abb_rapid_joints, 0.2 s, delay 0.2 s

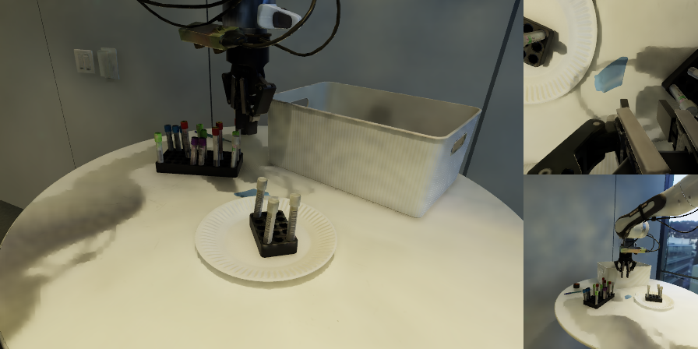R joints 1 -4 -9 -117 -1 113 22, 526 -84 137, -1 1 -100, 51 86 0, 31. Camera -57 -355 346, 83 34 -44, 39 -92 3
MoveAbsJ [0.5,-3.9,-9.2,-116.9,-1.2,113.1,22.1], vmax, fine, tool0;
g_MoveTo 31.1;

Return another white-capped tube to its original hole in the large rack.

MoveAbsJ [-2.3,-9.0,-12.5,-121.3,-2.1,109.8,15.2], vmax, fine, tool0;
g_MoveTo 30.4;
